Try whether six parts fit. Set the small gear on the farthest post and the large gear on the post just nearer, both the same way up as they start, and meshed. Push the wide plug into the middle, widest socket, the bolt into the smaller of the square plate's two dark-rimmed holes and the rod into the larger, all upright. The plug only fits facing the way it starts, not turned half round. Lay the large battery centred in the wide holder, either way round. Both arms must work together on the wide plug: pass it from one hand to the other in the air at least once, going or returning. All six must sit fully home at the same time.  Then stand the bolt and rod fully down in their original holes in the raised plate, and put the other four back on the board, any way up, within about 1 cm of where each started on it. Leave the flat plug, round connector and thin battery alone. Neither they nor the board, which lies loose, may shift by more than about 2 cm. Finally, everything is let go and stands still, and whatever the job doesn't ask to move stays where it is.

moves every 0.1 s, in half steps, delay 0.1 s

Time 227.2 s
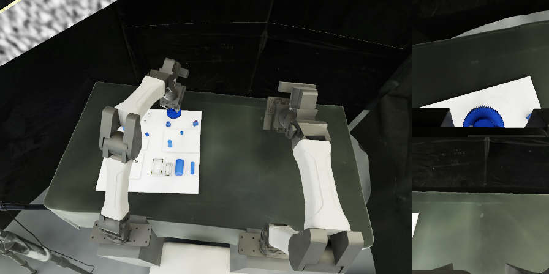C559 R562666366505565576600500493073 L471708408512590542596501471029

L534540496498506500490
L520542499
L512536501
L510532501
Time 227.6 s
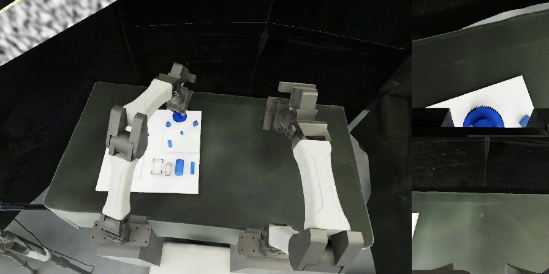C559 R562666366505565576600500493073 L475714407513591539595501467029

L510528503
L510524503
L510516503
L510512501
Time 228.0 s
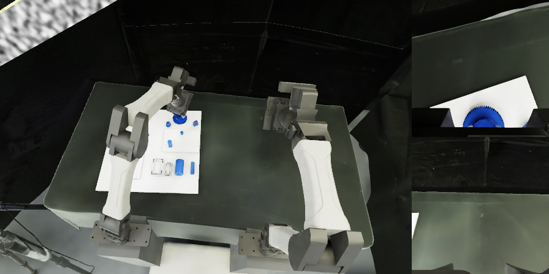C559 R562666366505565576600500493073 L475717407513591540595501467029

L510508499
L510506497
L508508497
L508508495
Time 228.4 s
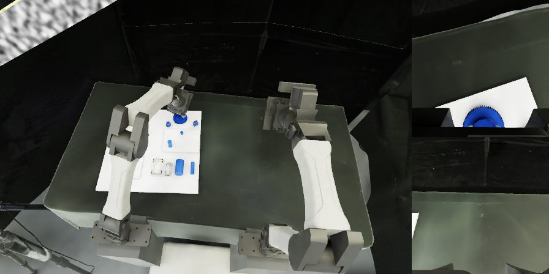C559 R562666366505565576600500493073 L476718408513590541595501467029

L508506495
L508504497
L506500500
hold
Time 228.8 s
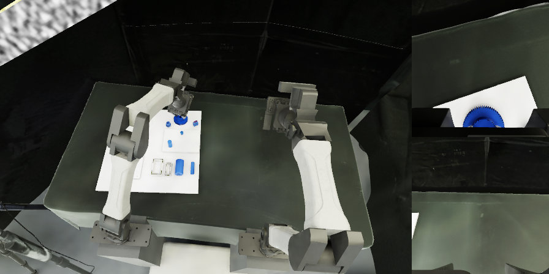C559 R562666366505565576600500493073 L476719407513591540594501467029

hold
hold
hold
L500500500498500498515
L500500500498500498515
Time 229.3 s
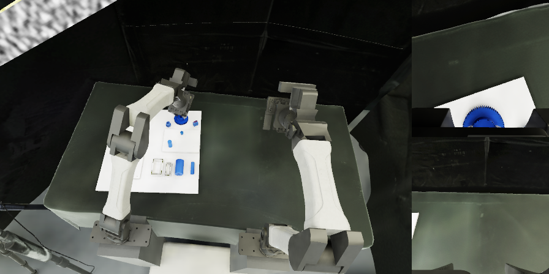C559 R562666366505565576600500493073 L477719407513590541594501467030

L500500500498500498512
hold
L498496500
L498494500
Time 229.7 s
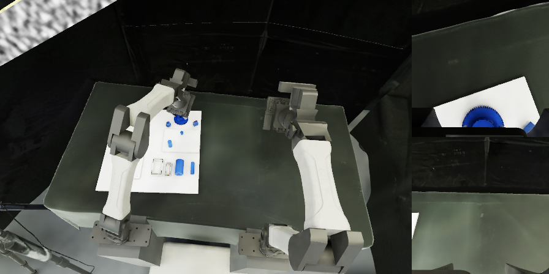C559 R562666366505565576600500493073 L477719407513591540594501467044

L500494500
L500480500
L500466500
L500434500
L498410496502500502500
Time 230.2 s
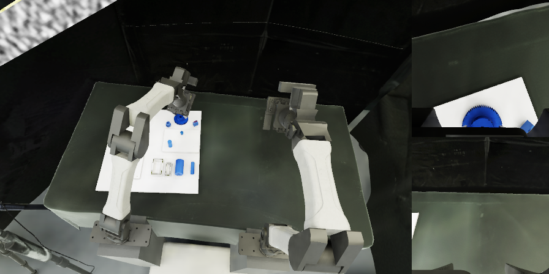C559 R562666366505565576600500493073 L477717408514591540594500467044

L489400487
L476400474502498502500
L461408457506494502504
L455404453512490499500
